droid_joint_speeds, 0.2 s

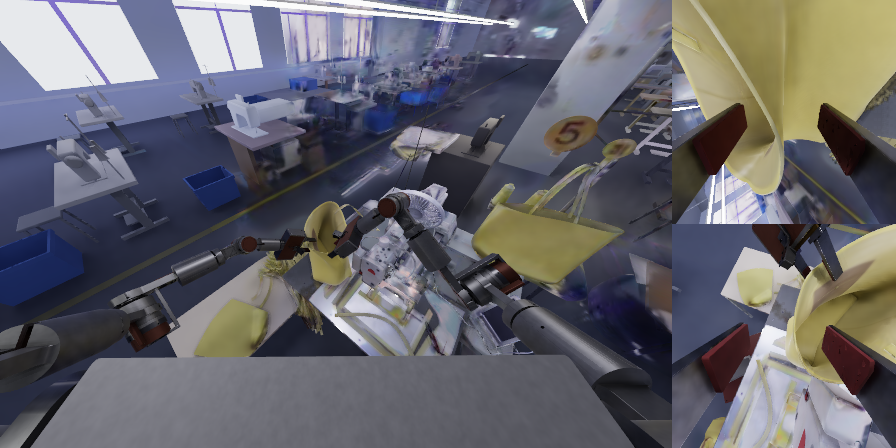R joints 149 -88 -126 -69 57 89 -26, 518 3 322, 11 55 -83, 93 -35 -10, 62. L joints -120 -72 145 -67 107 -26 -42, 632 123 205, 44 -69 -58, -27 51 -81, 60. Torso joints 364. Base. Camera 59 -3 932, 70 0 -71, -1 -100 0

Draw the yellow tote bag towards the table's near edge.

[-0.16, -0.18, -0.23, 0.76, -0.07, -0.61, -0.52, 0.28, 0.00, 0.00, 0.00, 0.00, 0.00, 0.00, 0.00, 0.29, 0.000, 0.000, 0.000, 0.00]
